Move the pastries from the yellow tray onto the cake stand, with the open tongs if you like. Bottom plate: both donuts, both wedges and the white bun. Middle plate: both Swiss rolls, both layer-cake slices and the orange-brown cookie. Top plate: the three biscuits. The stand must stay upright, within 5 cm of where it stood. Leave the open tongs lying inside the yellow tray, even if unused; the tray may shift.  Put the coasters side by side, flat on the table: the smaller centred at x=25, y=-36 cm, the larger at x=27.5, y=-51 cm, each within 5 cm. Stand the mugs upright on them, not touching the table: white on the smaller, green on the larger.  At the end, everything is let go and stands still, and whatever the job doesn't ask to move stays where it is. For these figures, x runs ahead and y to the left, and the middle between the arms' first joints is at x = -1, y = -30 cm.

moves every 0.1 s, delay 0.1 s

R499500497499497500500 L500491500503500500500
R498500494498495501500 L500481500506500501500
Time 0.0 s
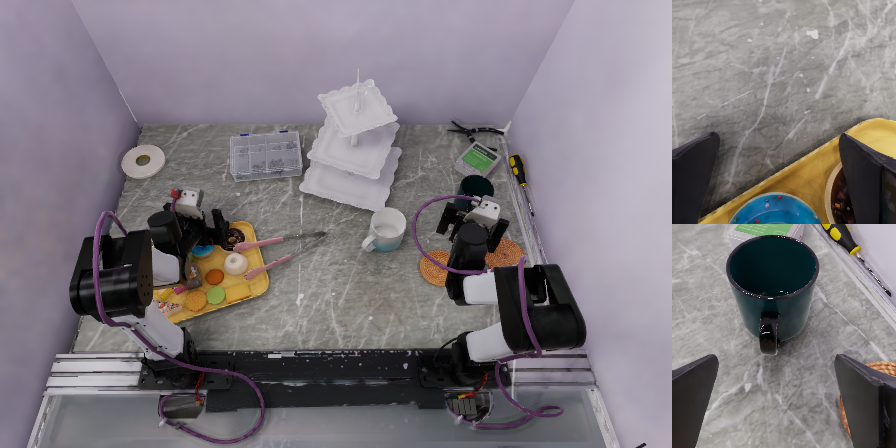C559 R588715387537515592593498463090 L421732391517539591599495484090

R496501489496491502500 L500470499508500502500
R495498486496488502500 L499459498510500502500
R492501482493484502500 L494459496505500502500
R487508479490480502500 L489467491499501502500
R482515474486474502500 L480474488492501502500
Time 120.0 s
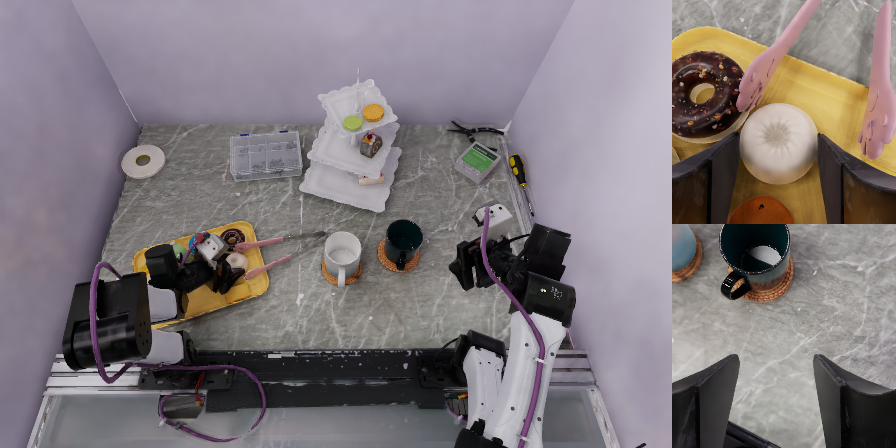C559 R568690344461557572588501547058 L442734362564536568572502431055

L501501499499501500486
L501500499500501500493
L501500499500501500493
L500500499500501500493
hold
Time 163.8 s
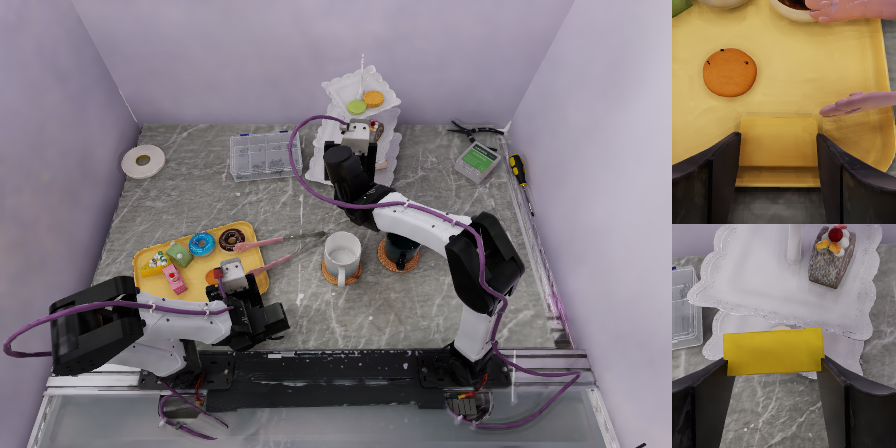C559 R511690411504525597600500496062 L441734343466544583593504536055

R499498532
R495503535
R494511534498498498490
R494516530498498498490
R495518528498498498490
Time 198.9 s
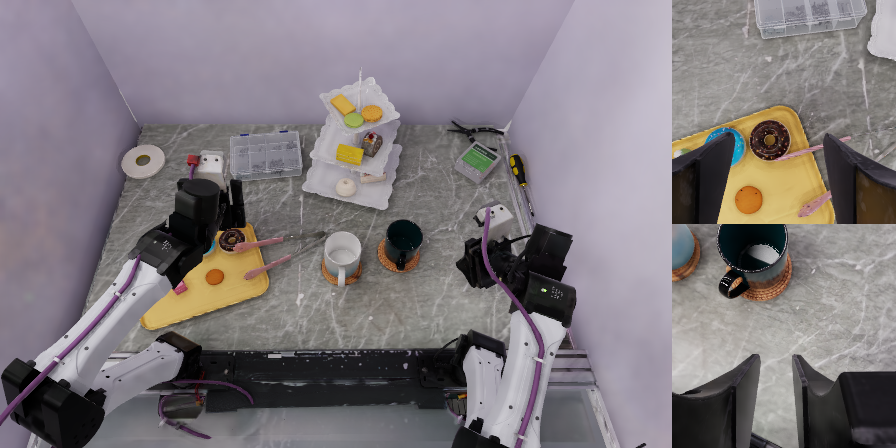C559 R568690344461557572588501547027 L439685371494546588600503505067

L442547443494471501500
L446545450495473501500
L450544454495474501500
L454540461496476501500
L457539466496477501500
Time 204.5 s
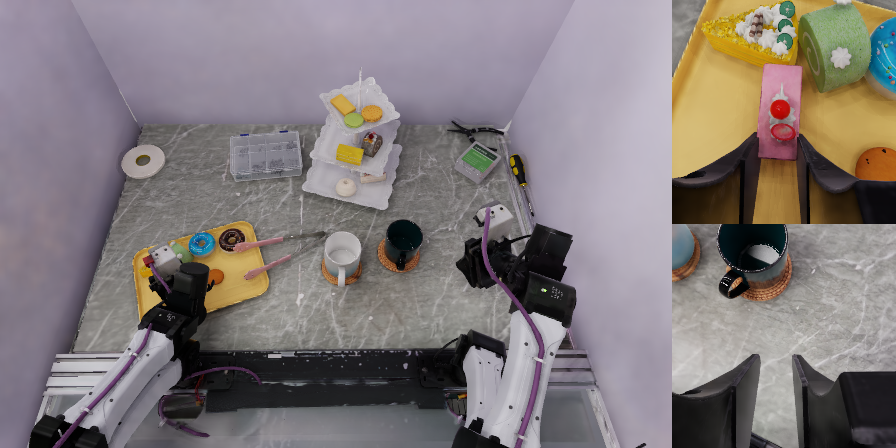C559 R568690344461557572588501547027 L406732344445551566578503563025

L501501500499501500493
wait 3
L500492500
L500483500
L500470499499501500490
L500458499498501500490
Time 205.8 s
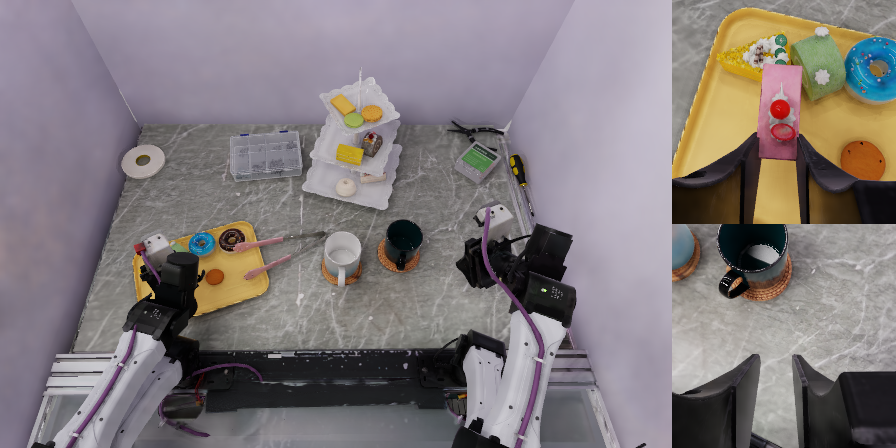C559 R568690344461557572588501547027 L407720344449552568582505557025

L509478511503515500490
L512475515505517500490
L515472519506519500490
L519467526508523499490
L522460532511525499490
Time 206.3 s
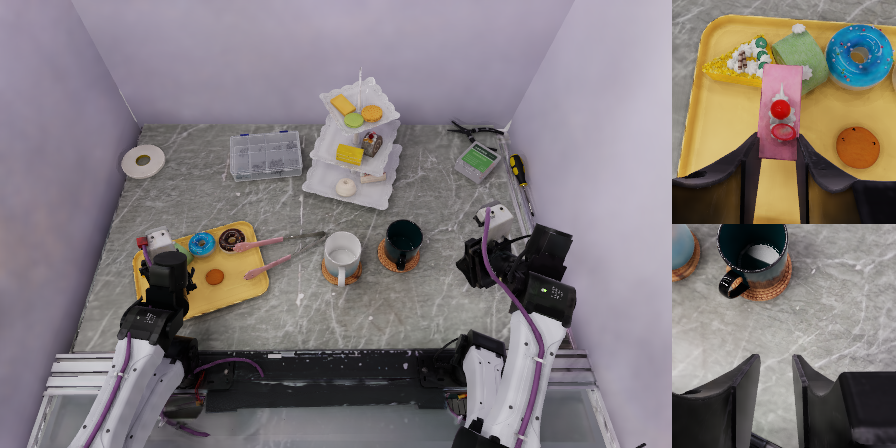C559 R568690344461557572588501547027 L409718345460555574590507543025

L528454541513529499490
L534452548513533500490
L540450555513536500490
L543448560515537499490
L548447564516538499490
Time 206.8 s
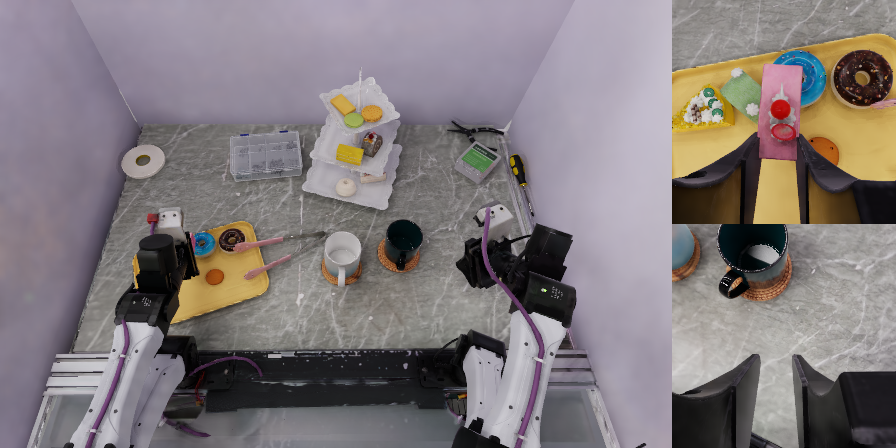C559 R568690344461557572588501547027 L417711357486554583599505514025

L551447566517538498490
L555448568517538498490
L559449568517538497490
L562451567516538496490
L565453565516539496490
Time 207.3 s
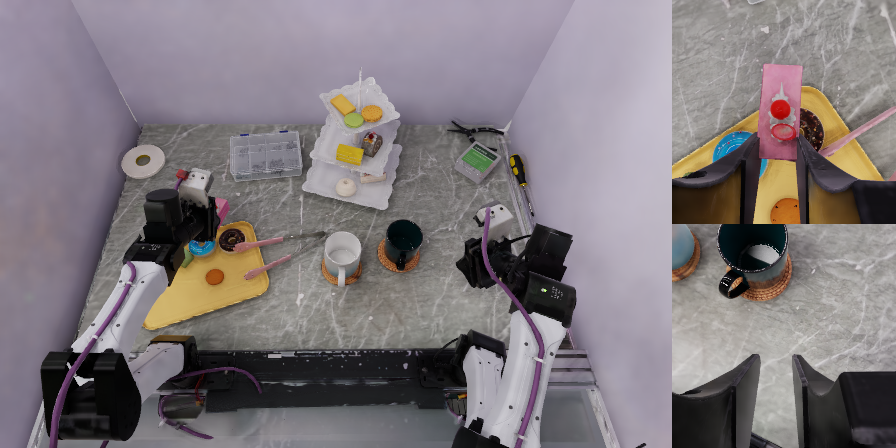C559 R568690344461557572588501547027 L433705379522553582597501474025

L565454562516538495490
L564459559514537495490
L561464551513535494490
L558467545511533494490
L552471537510529494490
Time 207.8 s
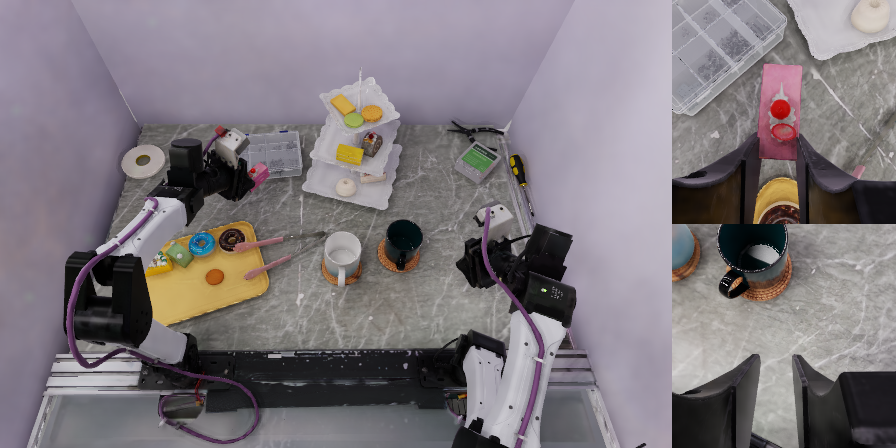C559 R568690344461557572588501547027 L453699402554547570579499439025

L548473532509527495490
L542477524507524496490
L537480519506521496490
L531483514505517496490
L527484511504514496490
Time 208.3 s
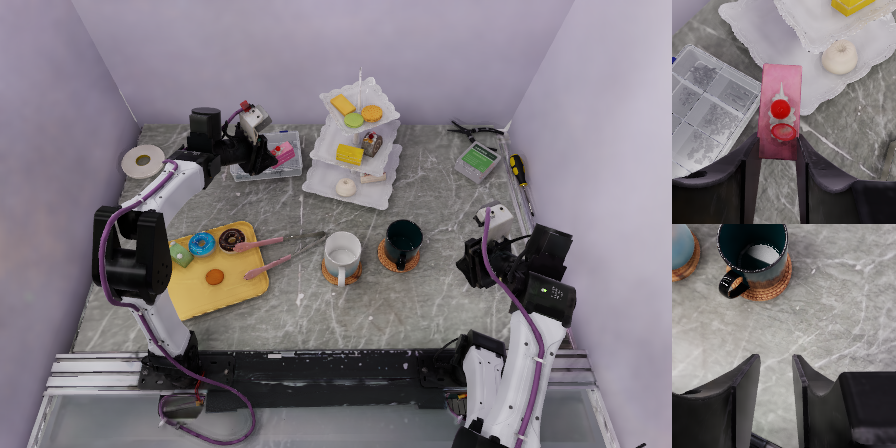C559 R568690344461557572588501547027 L466695416572541556562500421025

L521485506504511497490
L516485502504508497490
L513485499504507497490
L511485498503506497490
L511485499503505498490
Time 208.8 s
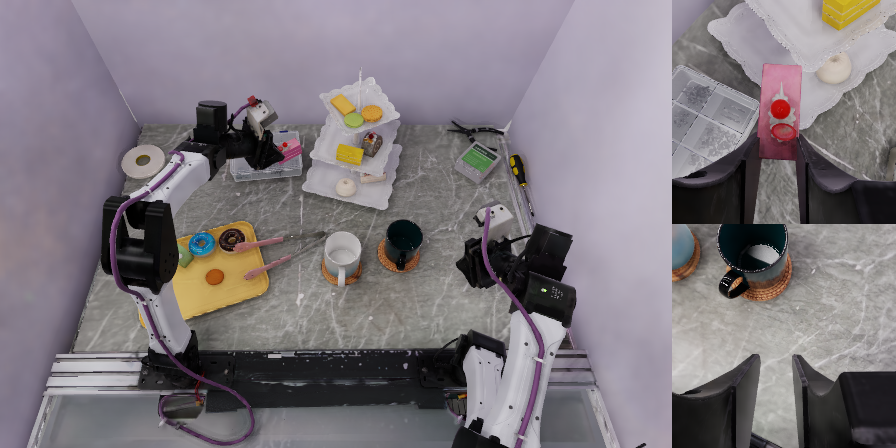C559 R568690344461557572588501547027 L470695418576540552556500417025

L511486499503505498490
L509487500503504498490
L507492499502503498490
L503497499
L500499501
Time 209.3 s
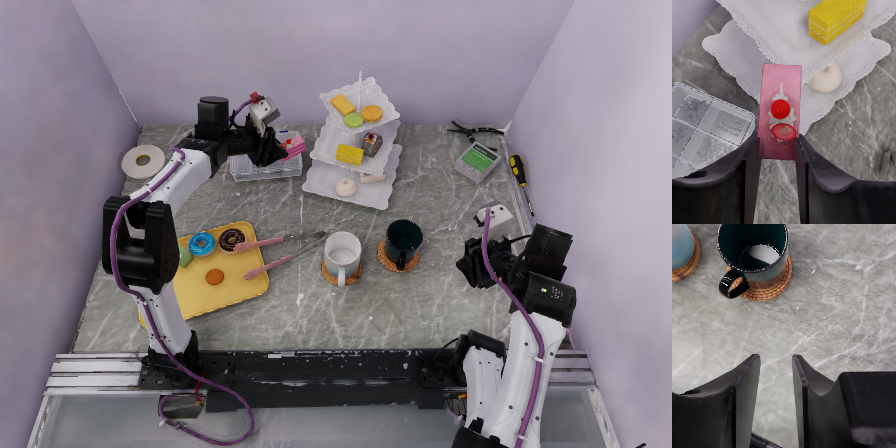C559 R568690344461557572588501547027 L473691418579537549553501415025

hold
hold
hold
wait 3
L508499506
L516499510
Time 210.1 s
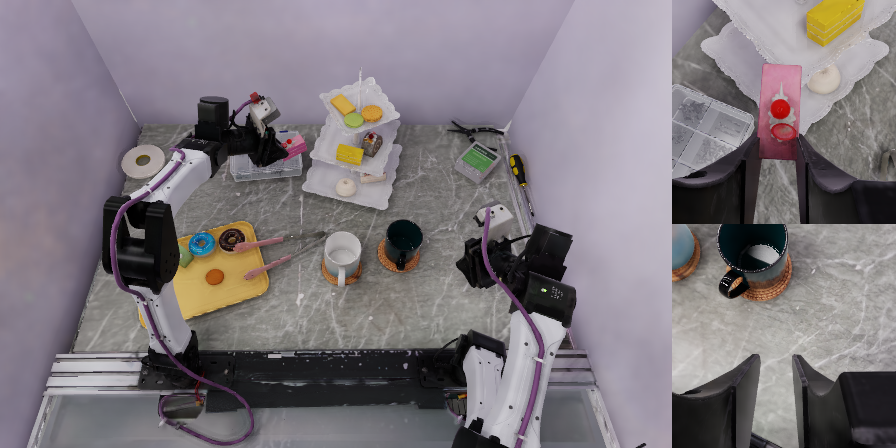C559 R568690344461557572588501547027 L473691418579537549552501415025

L523499515
L526499516
L525500518499496501490
L523500518498495501490
L522500519498495501490
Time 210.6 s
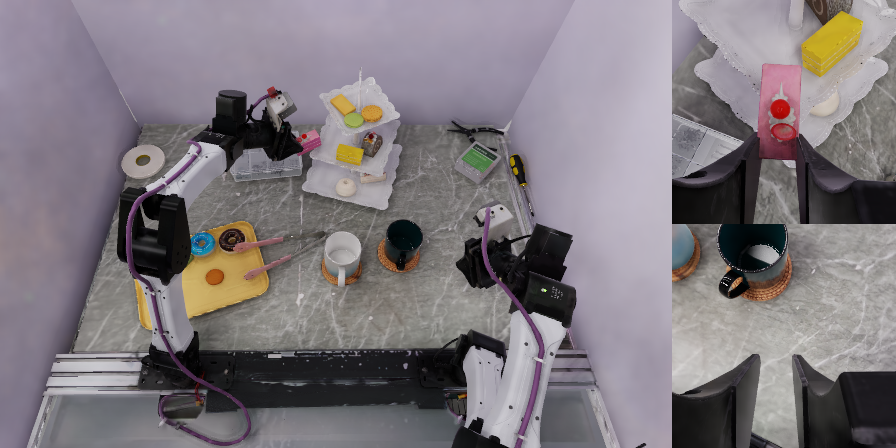C559 R568690344461557572588501547027 L483691423581536547550502413025

L522501518498495501490
L521502518497496501490
L521504516497496501490
L519509514497496501490
L516514512496496501490
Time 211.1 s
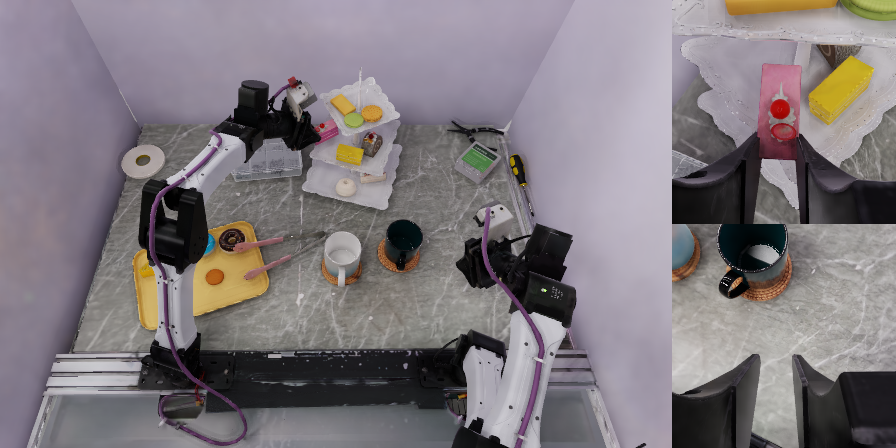C559 R568690344461557572588501547027 L493689430581534548550504413025

L513517510496496502490
L511517510497496501490
L508514508497496501490
L507511506498496501490
L504505506499496501490
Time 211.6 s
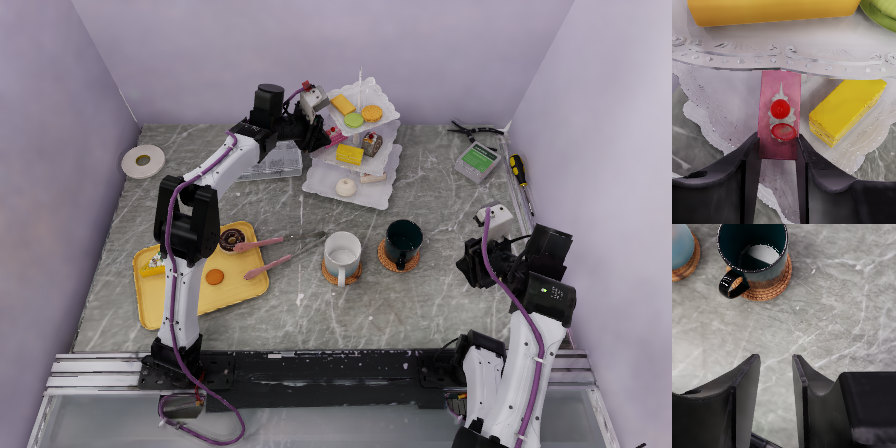C559 R568690344461557572588501547027 L499696433580537547550502413025

L501500505500497500490
L499498505500497500490
L498497505500497500490
L498498504500497500490
L498499503500497500490
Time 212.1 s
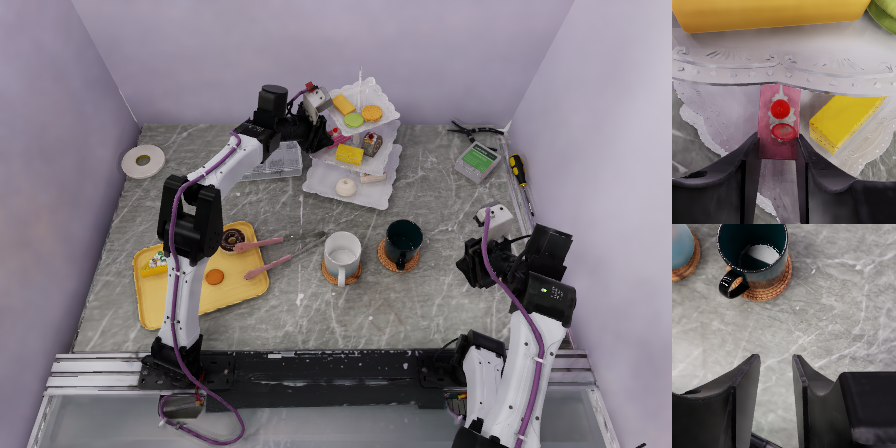C559 R568690344461557572588501547027 L500697433580537547550502414025

L498500503
L498500502
L498500501
L499500500
hold
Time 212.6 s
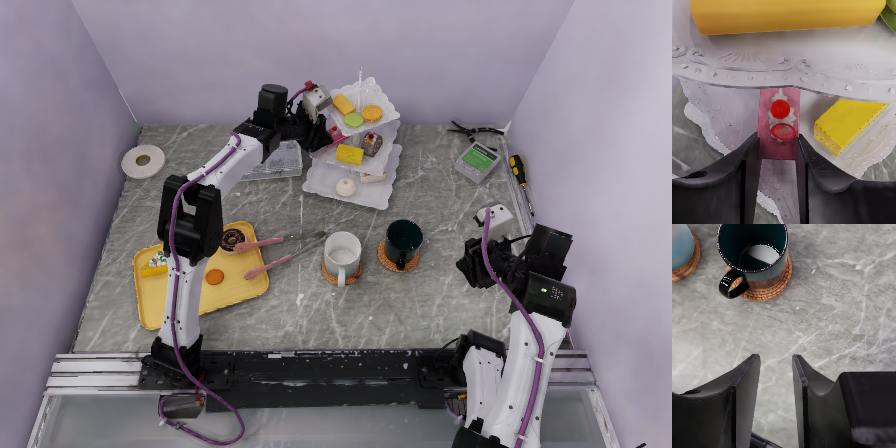C559 R568690344461557572588501547027 L500697434579537549552502415025

hold
hold
hold
L500501498499500500514
L500500499499500500514
L495496496499500501512
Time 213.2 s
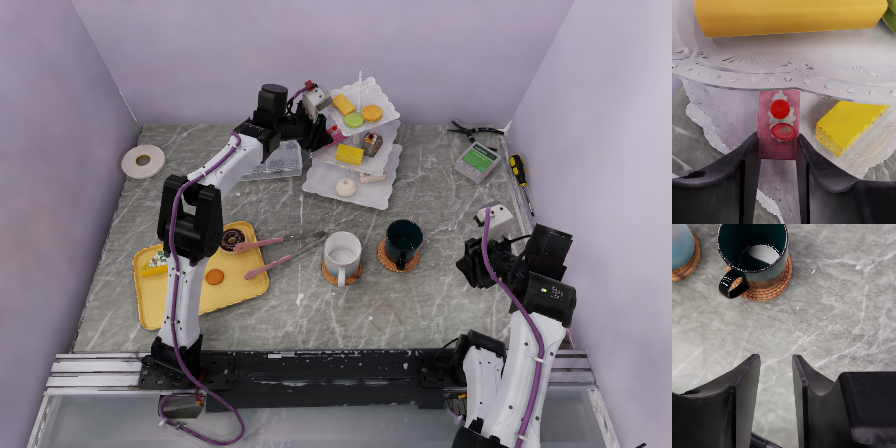C559 R568690344461557572588501547027 L500696435579537549553502415031

L490492493
L484489489
L480486484
L474482482501501500500
L471479483503501499500
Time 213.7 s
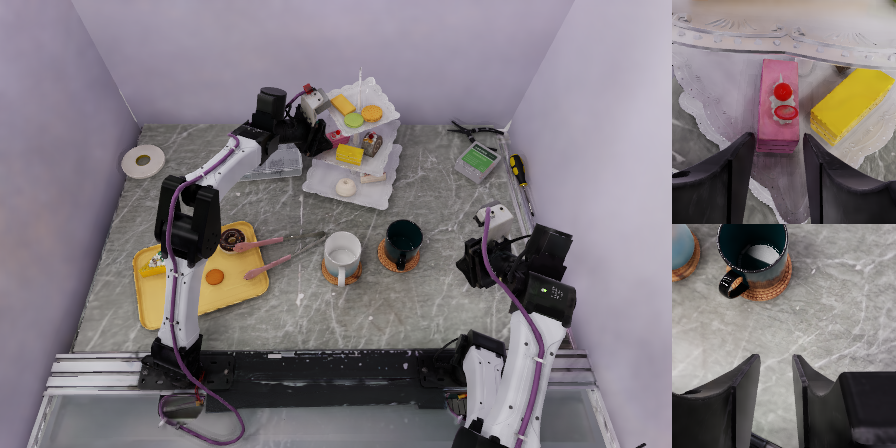C559 R568690344461557572588501547027 L498698432578539549553500415037

L472482483504502499500
L474485484504502499500
L477487484504503499500
L478488483505503499500
L477488482505503499500
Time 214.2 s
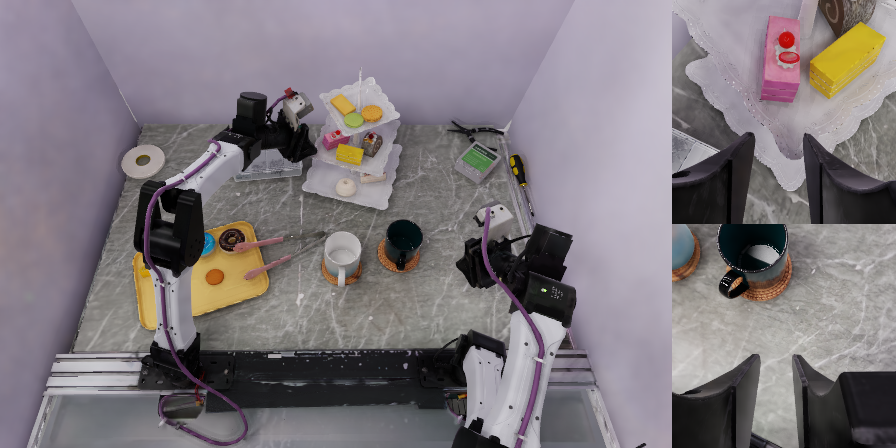C559 R568690344461557572588501547027 L488697426577540550555498416037

L477488482505503499500
L473488479506503499500
L469489476506503499500
L462492468505503500500
L457492464505503500500
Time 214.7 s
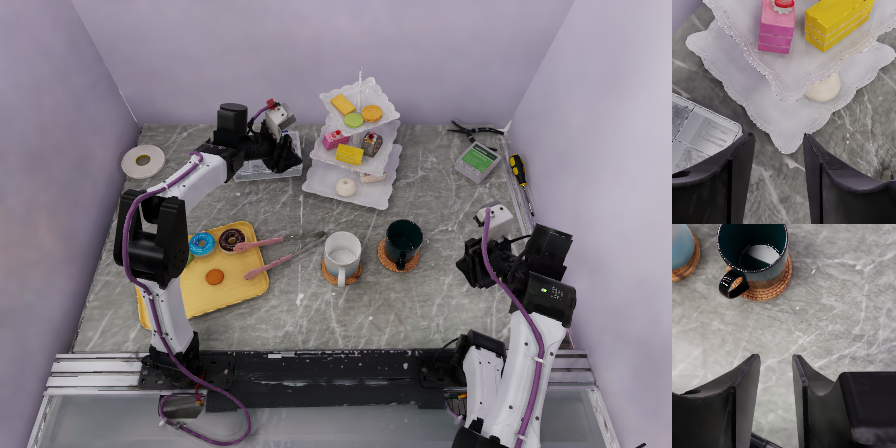C559 R568690344461557572588501547027 L478698418577539550555498417037

L450494456505503500500
L445496450504504500500
L441497444503504500500
L440499440502504499500
L441502435500504499500
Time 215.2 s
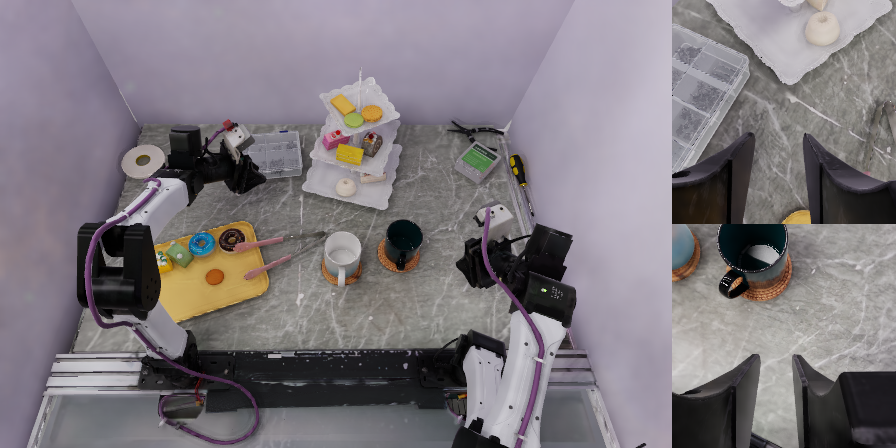C559 R568690344461557572588501547027 L456698403575538554558501419037

L443504432499503499500
L446507434499501499500
L448509435498500498500
L453515441498498497500
L458519446498496496500
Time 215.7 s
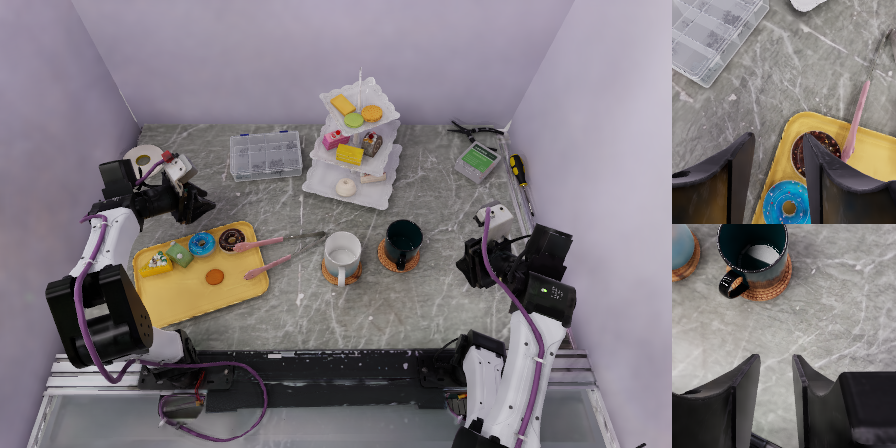C559 R568690344461557572588501547027 L428698383568539562565506424037

L466523452499496495500
L472521457500496495500
L478517465501497495500
L482516471501497494500
L488516475500497492500
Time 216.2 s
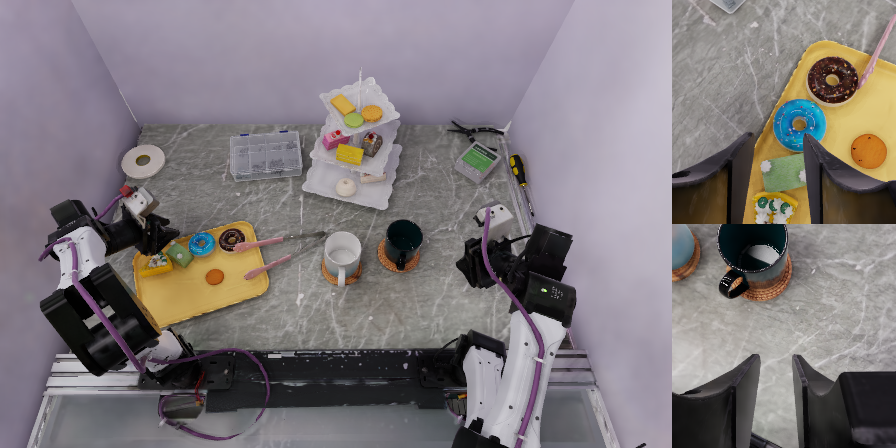C559 R568690344461557572588501547027 L409706370559541570574508433037

L491515478500497491500
L493512481501498491500
L494510483501498491500
L494510483501497491500
L494508484502497492500
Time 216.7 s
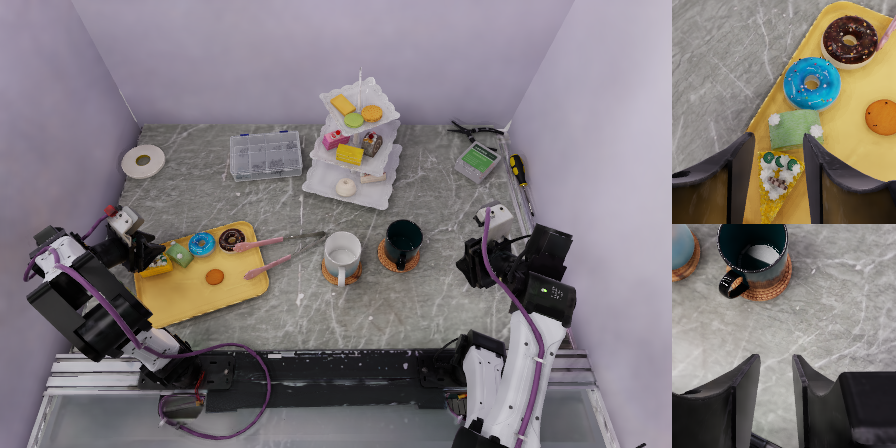C559 R568690344461557572588501547027 L400713363554542573578508438037

L494507485502496491500
L496508486501496490500
L502503490501497489500
L508499493501499490500
L512495495501500490500
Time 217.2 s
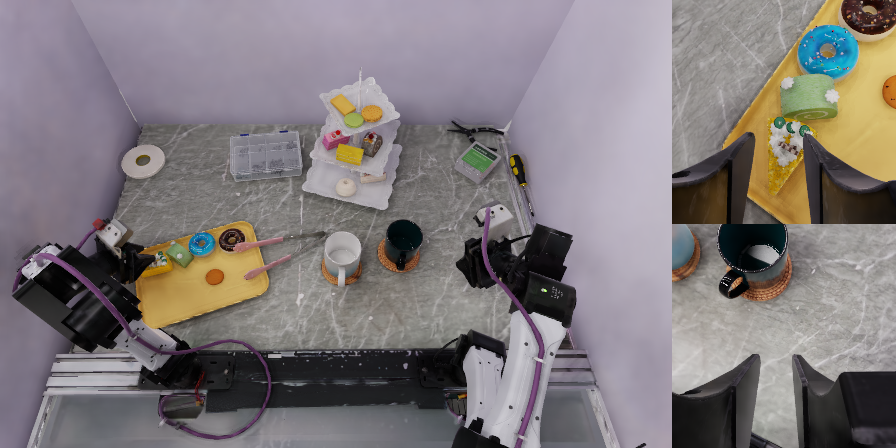C559 R568690344461557572588501547027 L394718360550541576581508442037

L512495496501500490500
L512495496501499489500
L512495496501499489500
L511495496500499490500
L509496497500499492500
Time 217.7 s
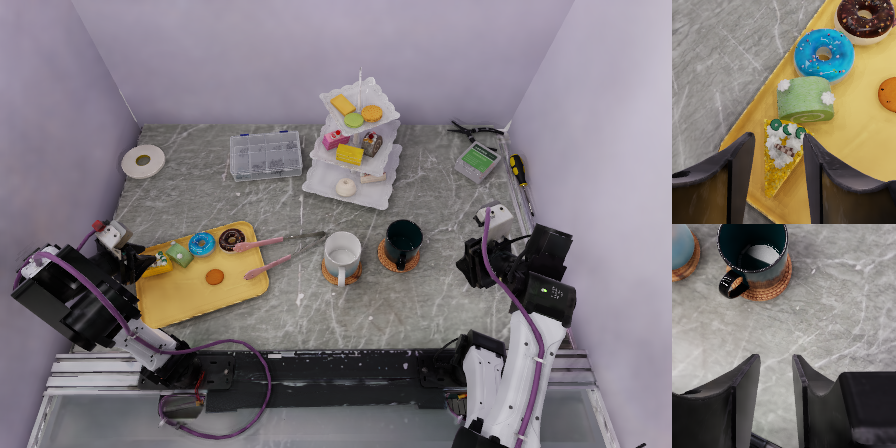C559 R568690344461557572588501547027 L395717359552539576581507442037

L506497498499500495500
L504499498499500497500
hold
hold
hold
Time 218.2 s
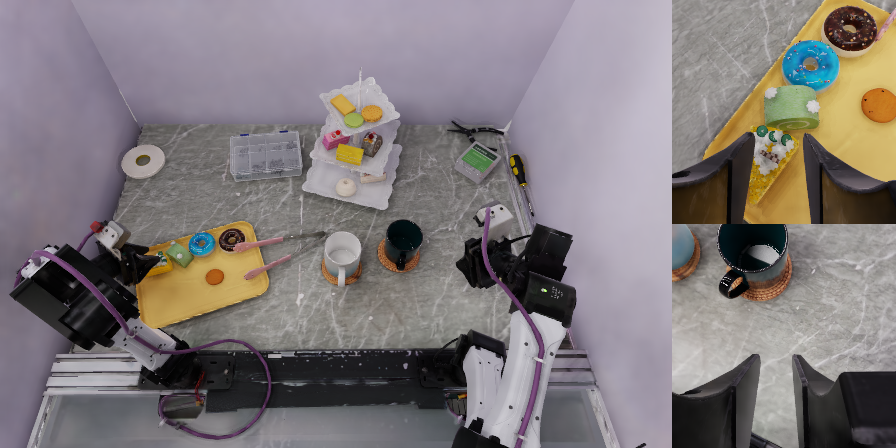C559 R568690344461557572588501547027 L397716358554536576581501442037

hold
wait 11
L501509507500498501529
L504517514500497501529
L505525516501496501522
L503525518502497503500
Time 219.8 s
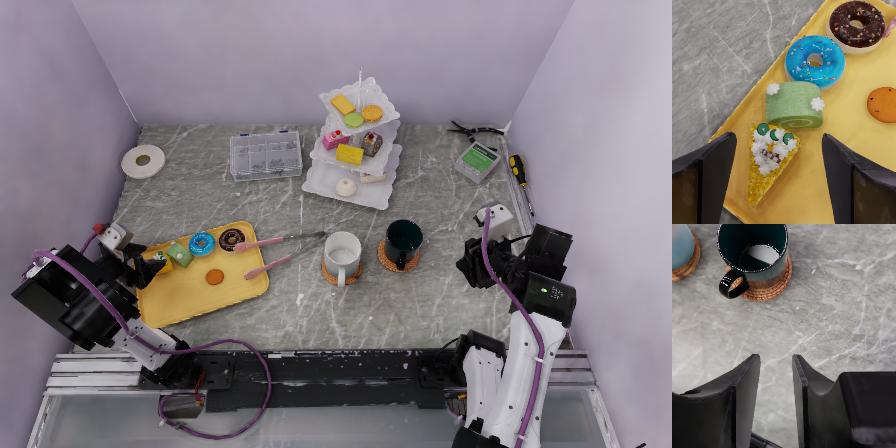C559 R568690344461557572588501547027 L398720359552536577583500444065

L497523515503497504500
L495521511503498504500
L497521507501499501500
L501521503
L503514502
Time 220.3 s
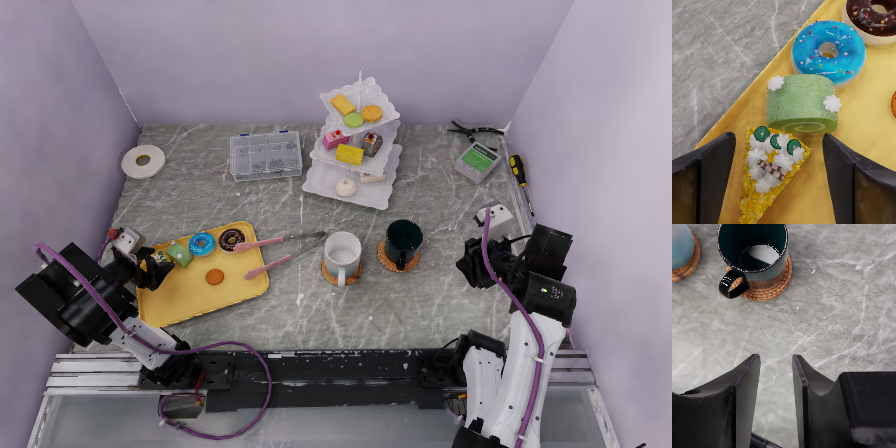C559 R568690344461557572588501547027 L398729362549536579584502446066

L503507502
L502502502
L503502502
L504502501
L504502501
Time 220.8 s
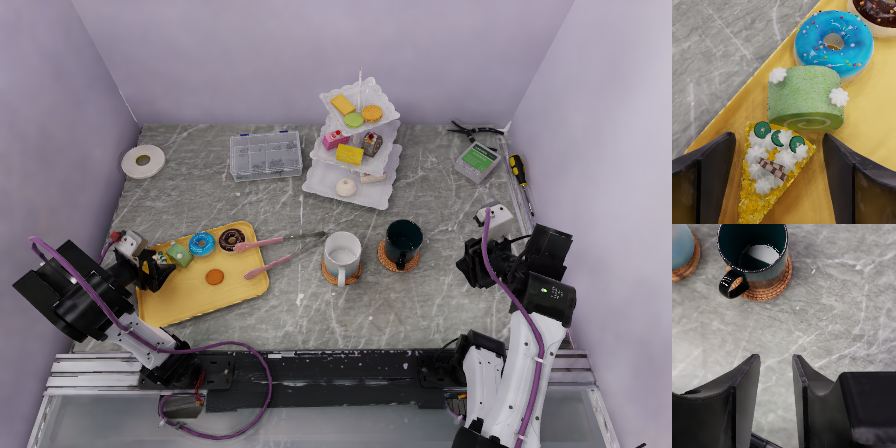C559 R568690344461557572588501547027 L398731363549536580584503447066

L504502500
L504502500
L502502499
hold
hold
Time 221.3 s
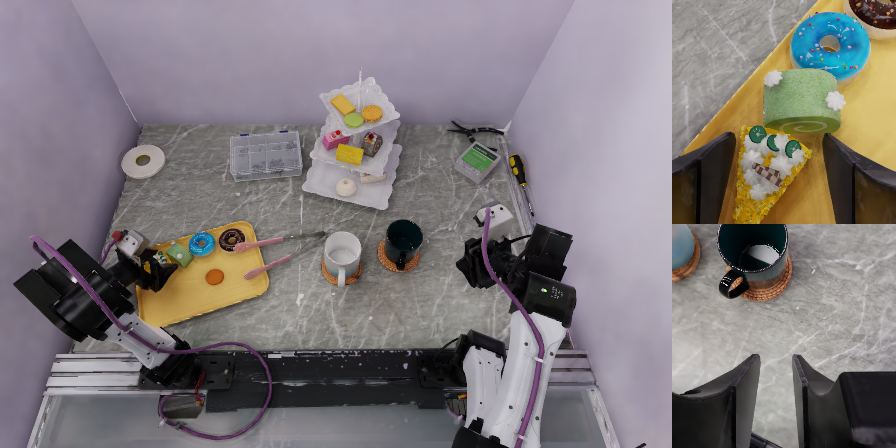C559 R568690344461557572588501547027 L399731363550536579584502446066

L500500500499500500493
L500499500499500500493
L500499500499500500486
L500499500500500500486
L499499500500500500486
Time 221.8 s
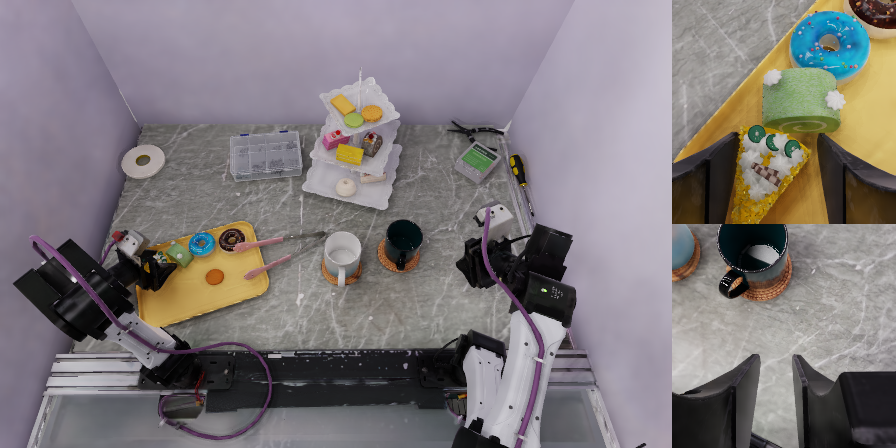C559 R568690344461557572588501547027 L399732363550536579584502446054

L499499501500500500486
L499499501500500500486
L499499501500500500486
L499499501500500500486
L499499501500500500493
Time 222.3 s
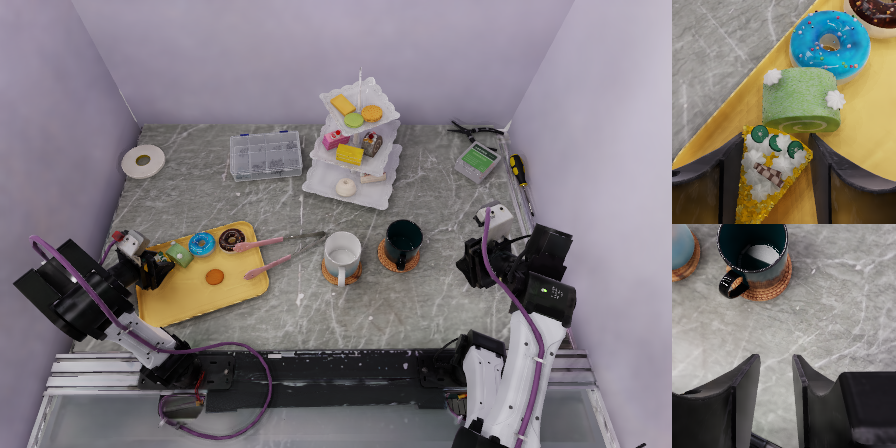C559 R568690344461557572588501547027 L399732363550536579584502446045

L499499501500500500493
L499499501500500500493
hold
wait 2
L499490500
L500481500
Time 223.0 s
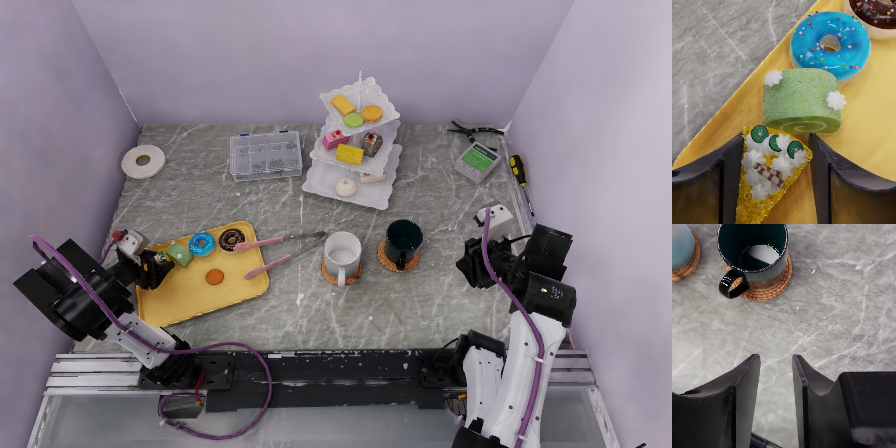C559 R568690344461557572588501547027 L399732363550536579584501446045

L502470499500500499490
L503461498500500499490
L505461499
L507466500498501498490
L512473504498501498490
